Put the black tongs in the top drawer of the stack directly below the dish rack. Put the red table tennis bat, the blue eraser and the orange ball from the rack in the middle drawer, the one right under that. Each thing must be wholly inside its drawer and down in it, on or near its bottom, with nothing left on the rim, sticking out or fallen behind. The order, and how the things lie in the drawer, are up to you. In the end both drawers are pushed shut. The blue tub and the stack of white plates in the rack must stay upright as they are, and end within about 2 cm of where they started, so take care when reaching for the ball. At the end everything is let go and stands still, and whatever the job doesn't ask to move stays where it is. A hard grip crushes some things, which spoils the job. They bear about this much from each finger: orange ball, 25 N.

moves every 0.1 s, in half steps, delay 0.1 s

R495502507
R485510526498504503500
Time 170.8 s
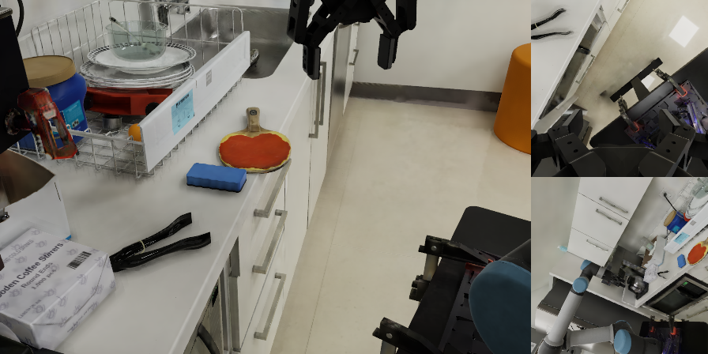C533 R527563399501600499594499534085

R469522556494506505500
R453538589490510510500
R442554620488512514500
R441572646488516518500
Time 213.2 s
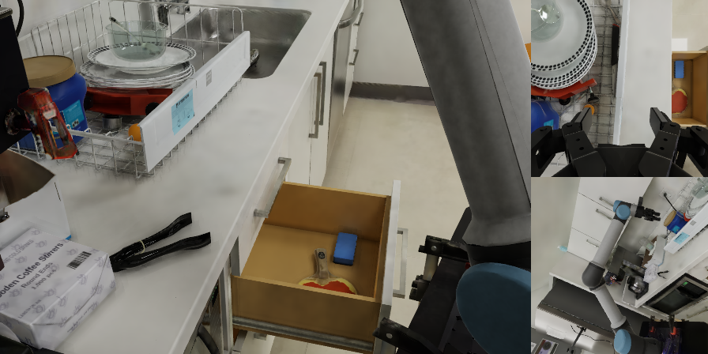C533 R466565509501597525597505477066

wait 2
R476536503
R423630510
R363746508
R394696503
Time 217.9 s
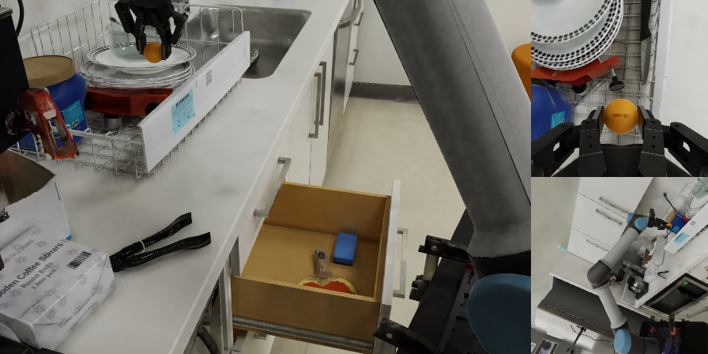C533 R450591503490596527596516478038

R603422534
R603420534499500497500
R564448520
R527472506
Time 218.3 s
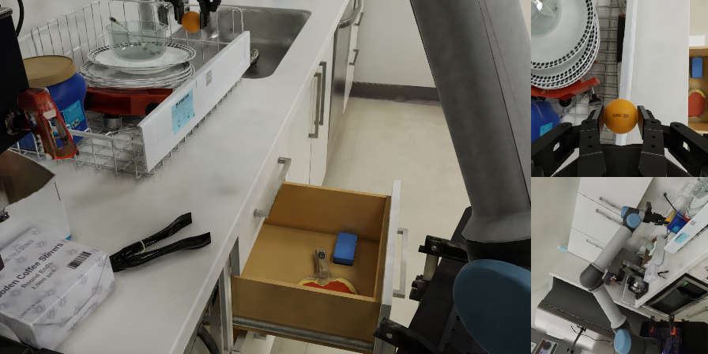C533 R468579510492596526597514478038

R501492498
R501492498
R499492497
R499492497
R499494497
R501496498
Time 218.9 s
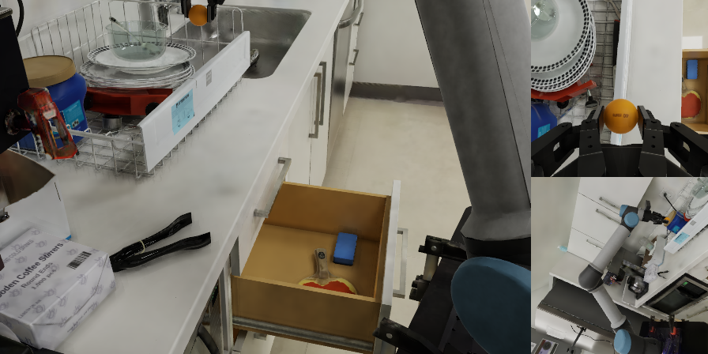C533 R470577510493596526597513478038

hold
hold
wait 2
R510512507
R535544527
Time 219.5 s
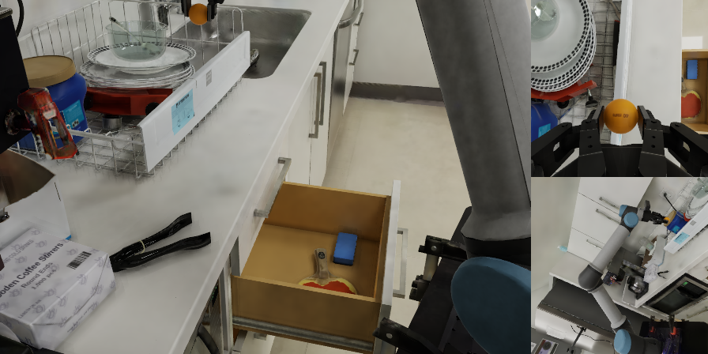C533 R470576510493596527597513478038

R577590550499500497500
R621638568
R660674571499500494500
R690694559499502494500
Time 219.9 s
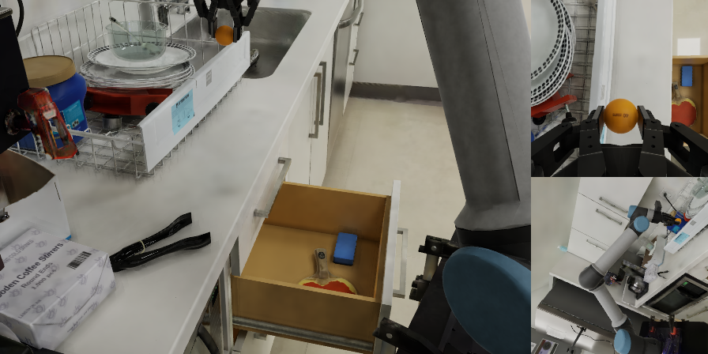C533 R481589517494596527597512478038

R709700539497502493500
R712694512497502493500
R706680486497500493500
R688658466497500493500
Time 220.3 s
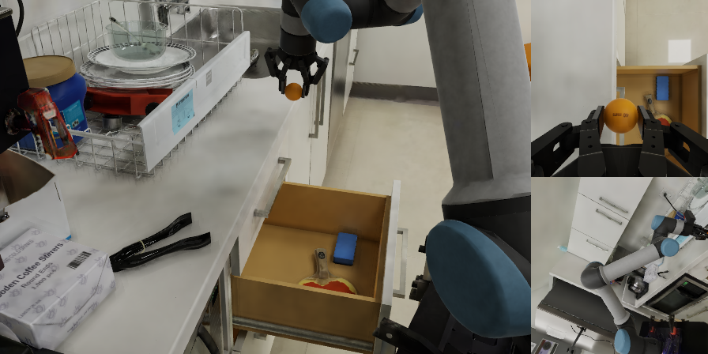C533 R522627525498596526597508477038

R657628455
R618594455
R574560466
R533530484
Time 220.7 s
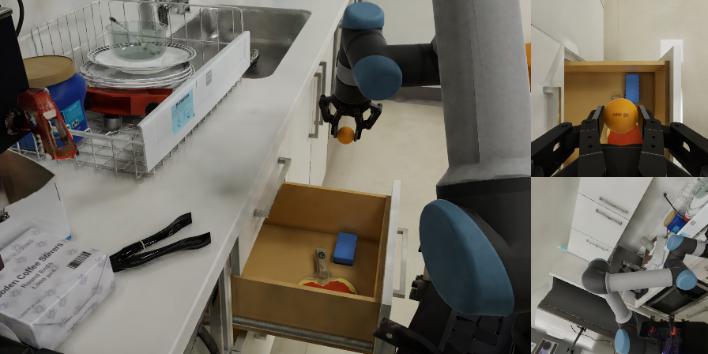C533 R547646519500597526597506477038

R509514494
R501508498
R501508498
R501508498
R501508498
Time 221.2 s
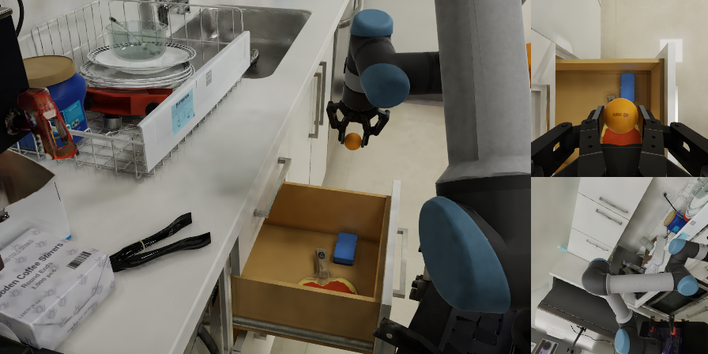C533 R551649517500597526597506477038

R500506500
hold
hold
hold
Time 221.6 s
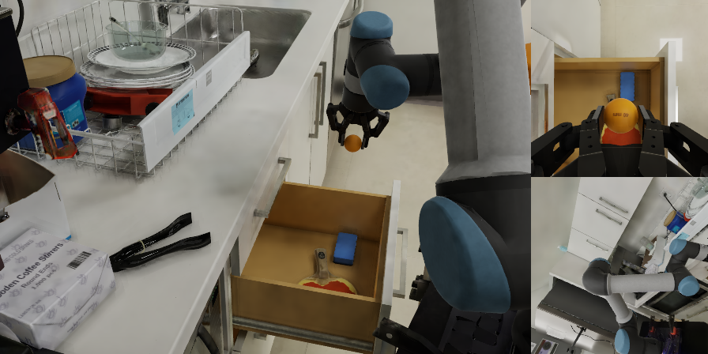C533 R551650517500597525597506477038

hold
R497508508
R490536525
R480576547
R469620563
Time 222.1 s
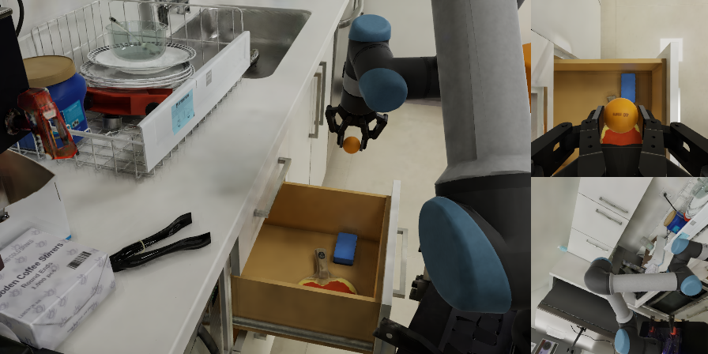C533 R550654519500597525597506477038

R461656571
R455684566
R454704553
R455710534
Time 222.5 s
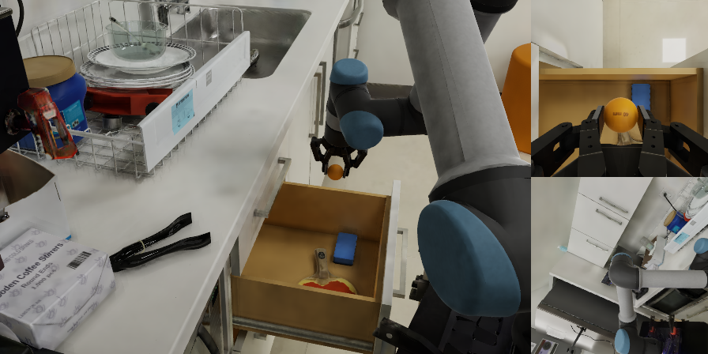C533 R544683532500597525597506477038

R460704516
R466680501
R476642493
R484590491
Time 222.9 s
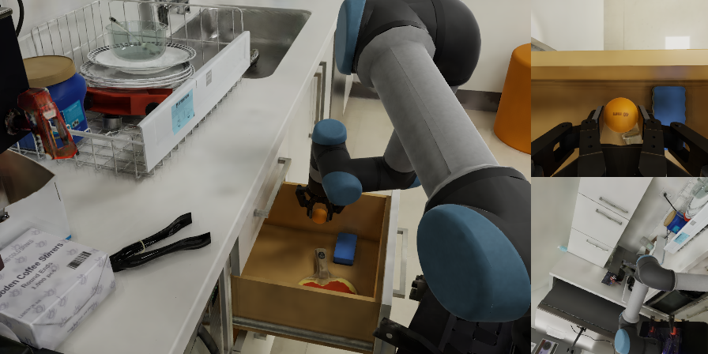C533 R537718534500597525597506477038

R491540496
R496510499
hold
hold
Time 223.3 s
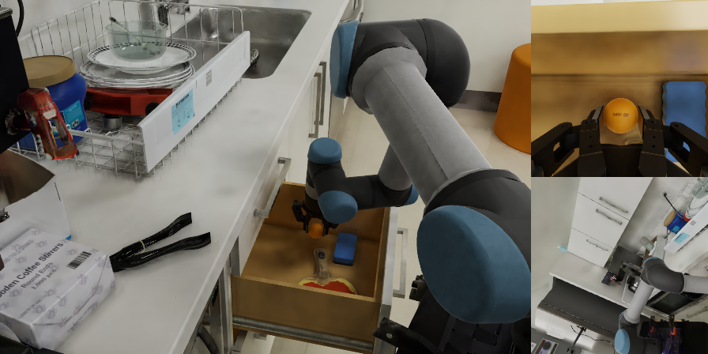C533 R536726534500597525597506477038

hold
R500512500
R500524500
R500526500
R500520500
R500516500
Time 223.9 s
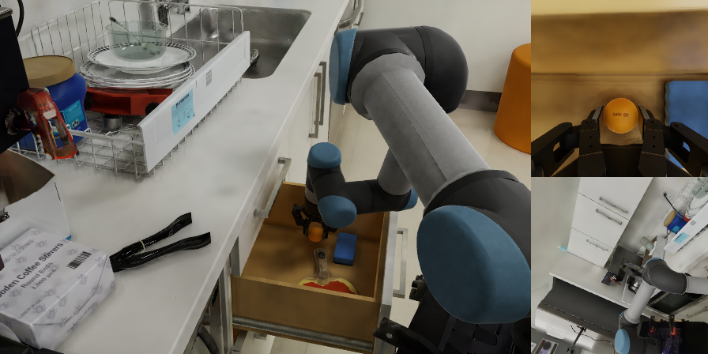C533 R536730534500597525597506477038

R500516500
R500512500
R500508500
R499504502
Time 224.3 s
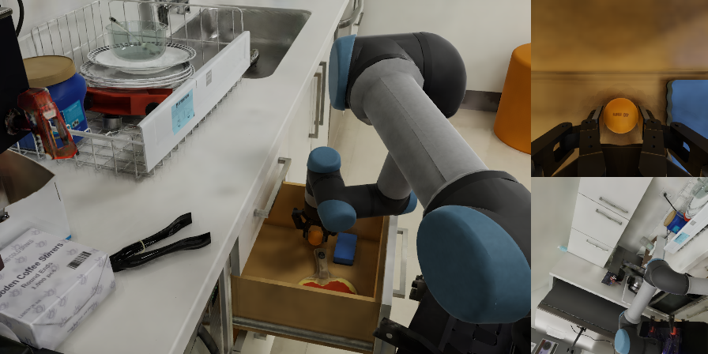C533 R536732534500597525597506477038

R499502502498500499523
R500500500498500499523
R500500500498500499520
R500500500500500500508
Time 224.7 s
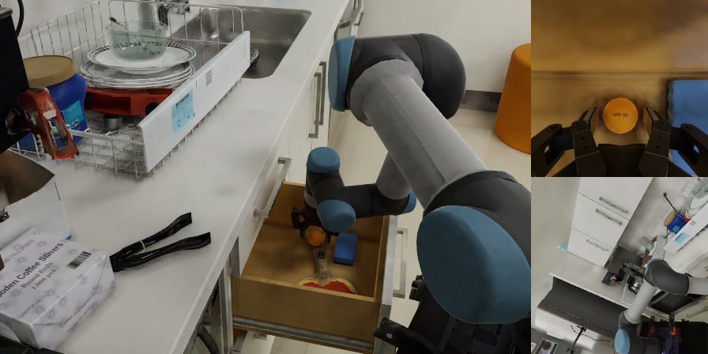C533 R536733534501597524597505477057

hold
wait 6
R502456487
R503412475
R513378463497500505500
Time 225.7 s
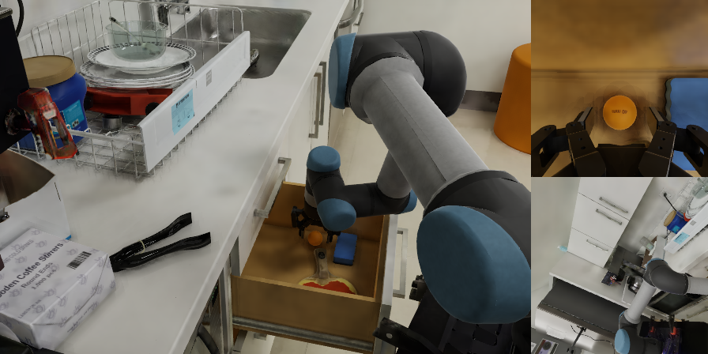C533 R536729532501597524597505477061

R520378463496500509500
R531382458494498513500
R537384457493498514500
R552388460490498515525
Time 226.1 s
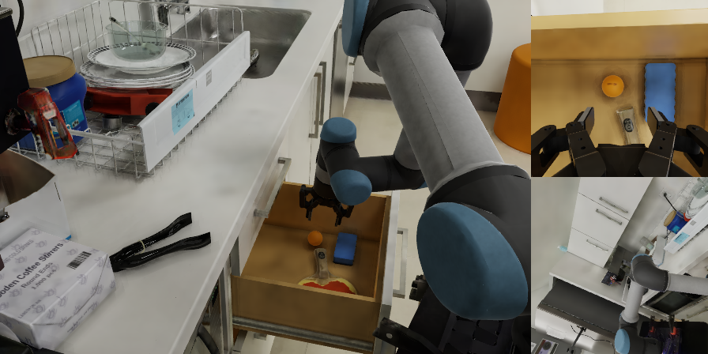C533 R540709524495598520597510477061

R561392464490498515525
R576402470490498515522
R586408474490496518510
R595416478489496519500
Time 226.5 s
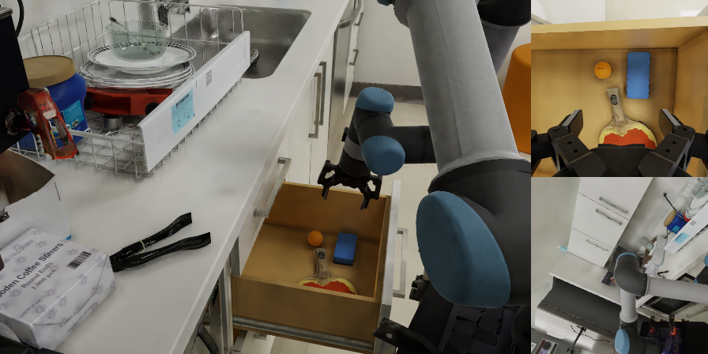C533 R549693517487598514596516478085

R598418480489496519500
R600420478490498518500
R600418478490498518500
R600418478490496518500
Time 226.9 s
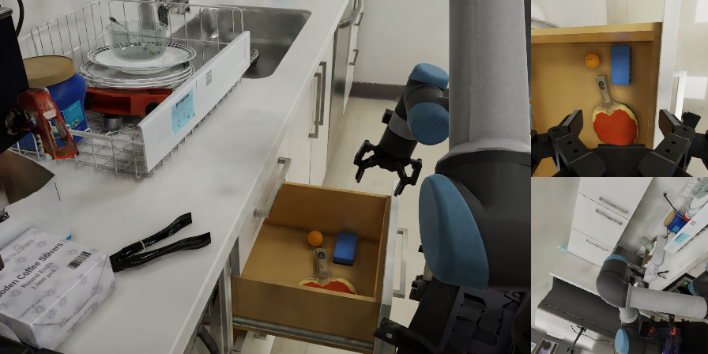C533 R569677512474596505594527478085

R600420478490496518500
R562448487495498511500
R527474496
R501494503
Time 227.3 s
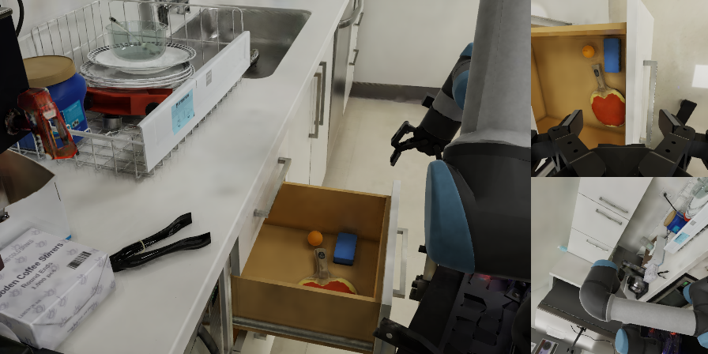C533 R583666509465594499591534478085

R502496501
R502496501
R502496504
R501496503
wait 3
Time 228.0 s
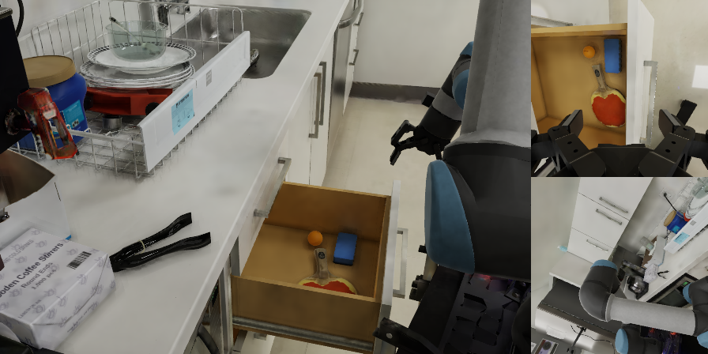C533 R583665509465594500591534478085

hold
R513524502
R542586499
R577670490
R597732467
R596750445
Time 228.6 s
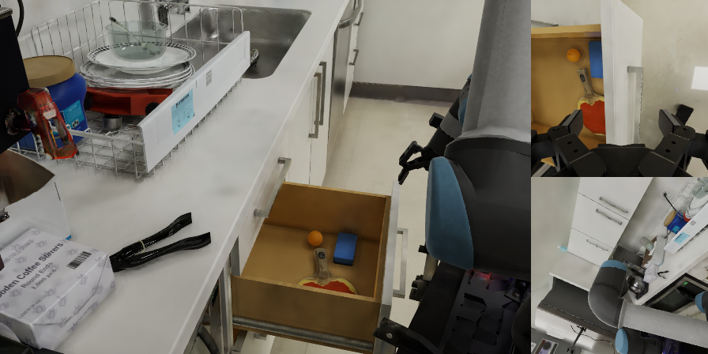C533 R592684508465594500591534478085

R575724430
R547654442
R520574468
R504522491
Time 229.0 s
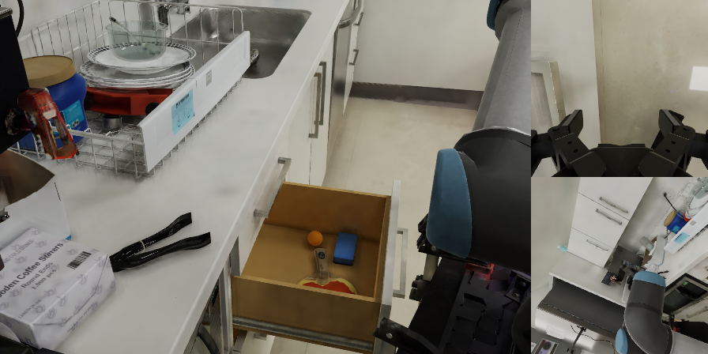C533 R605718498465594500591534478085

R499506497
R499506497
R499506497
R499506497
R499504497
hold
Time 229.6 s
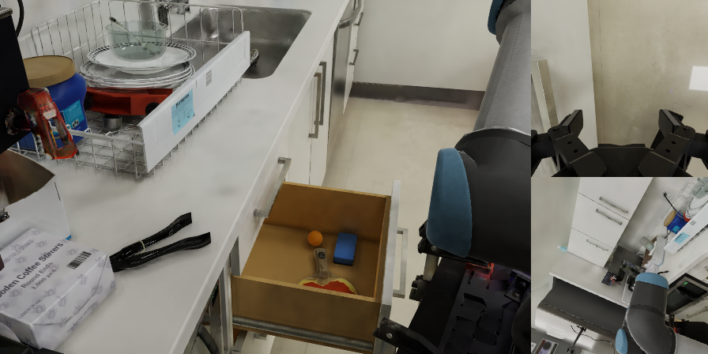C533 R605720497465594500591534478085

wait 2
R487500501
R477500506
R466500508
R469500506
R474500506
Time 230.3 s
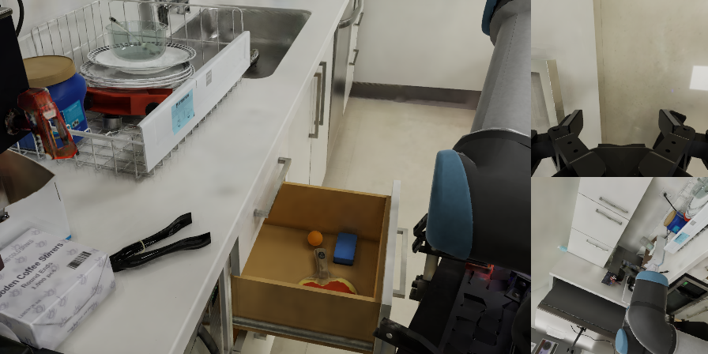C533 R601720498465594500591534478085

R477500506
R474500506
R468500507
R466500508
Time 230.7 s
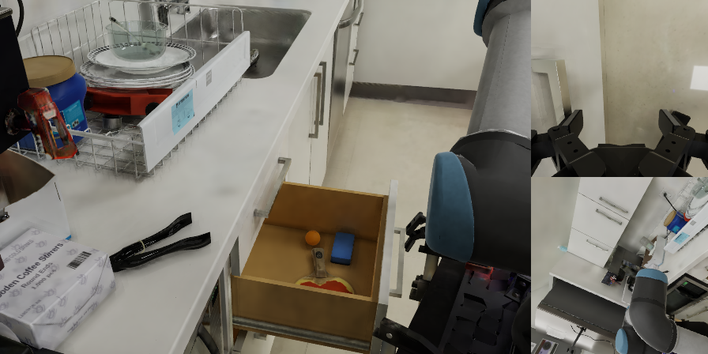C533 R597720499465594500591534478085

R463500508
R463500508
R463500508
R464500510
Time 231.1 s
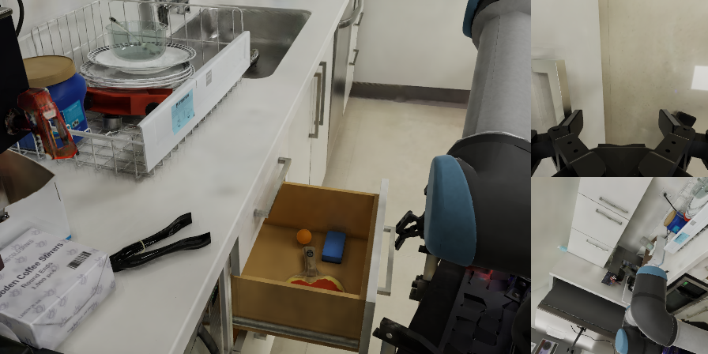C533 R591720501465594500591534478085

R466500508
R475500505
R475500505
R471500507
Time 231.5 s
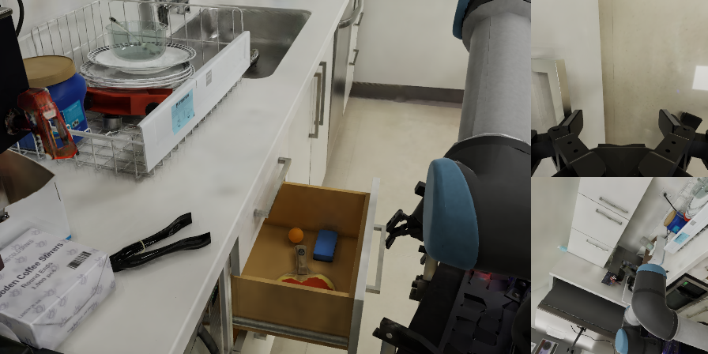C533 R586720502465594500591534478085

R464500510
R464500510
R464500510
R464500510
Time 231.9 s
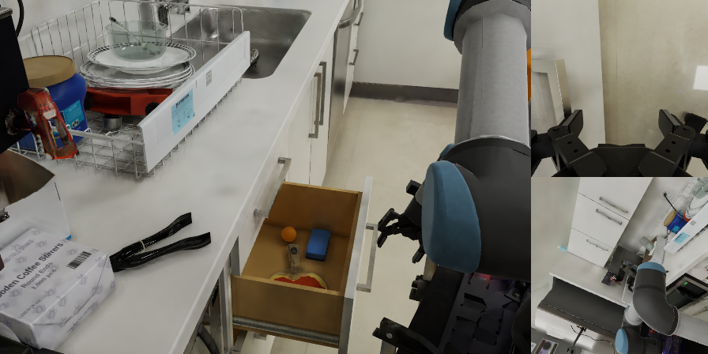C533 R581720503465594500591534478085

R464500510
R464500510
R475498505
R475498505
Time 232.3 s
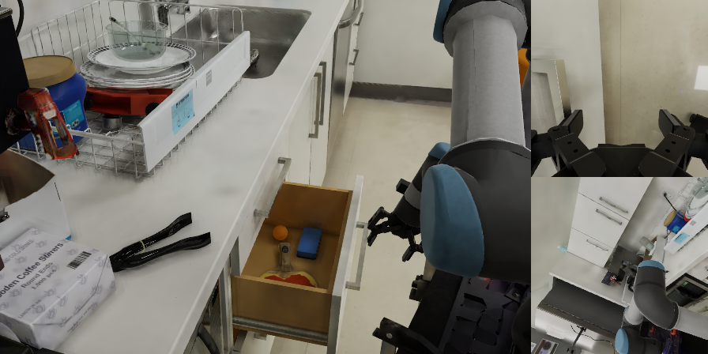C533 R575720504465594500591534478085

R474500506
R466498511
R463498511
R464498510
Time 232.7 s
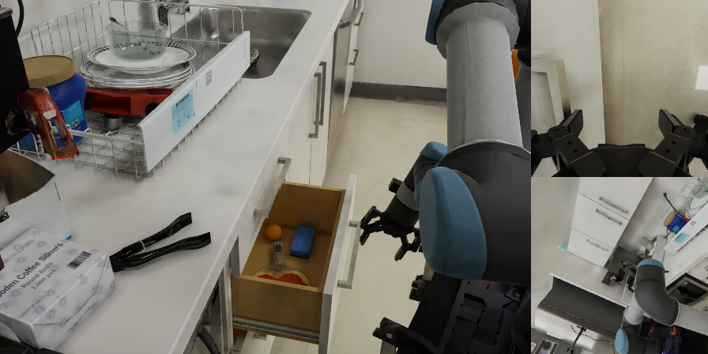C533 R571720505465594500591534478085

R464498510
R464498510
R463498511
R475500507
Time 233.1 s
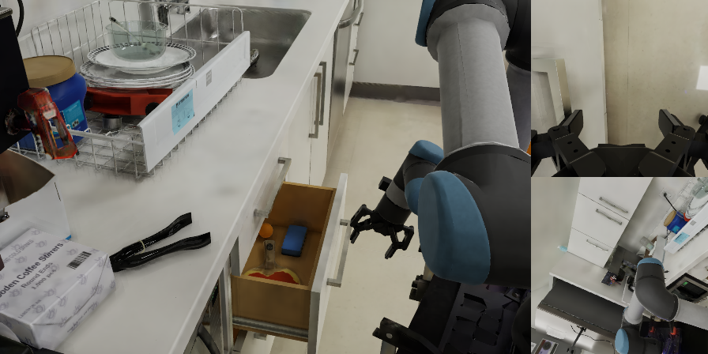C533 R565720507465594500591534478085

R475500507
R472500505
R464498510
R464498510
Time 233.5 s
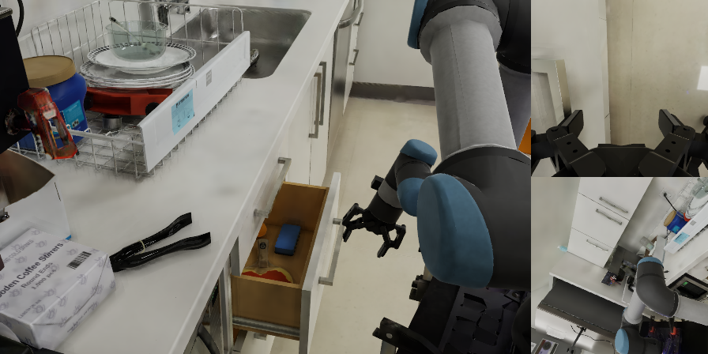C533 R560720508465594500591534478085

R464500510
R464500507
R464500507
R464498507
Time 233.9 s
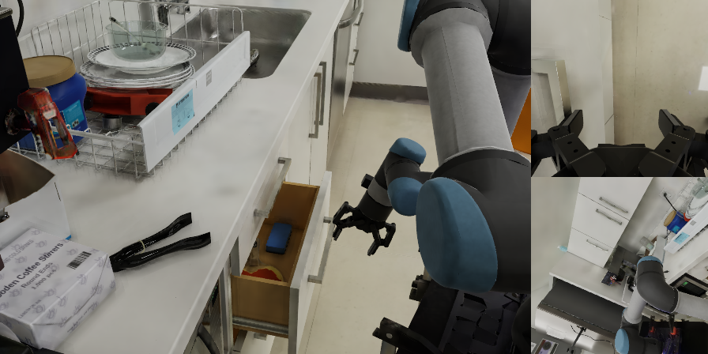C533 R555720510465594500591534478085

R475500505
R475500505
R472500505
R464500507
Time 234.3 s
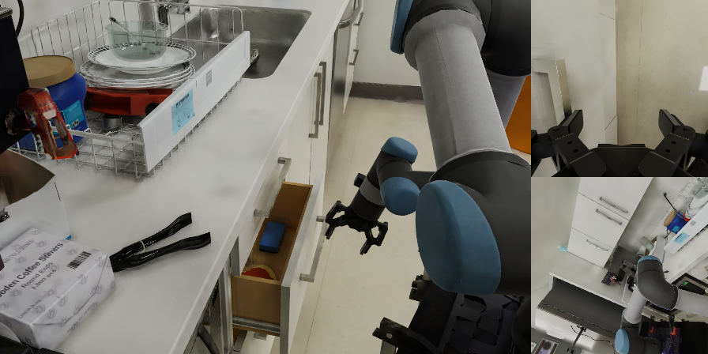C533 R550720511465594500591534478085

R463498508
R463500508
R464500507
R464500507
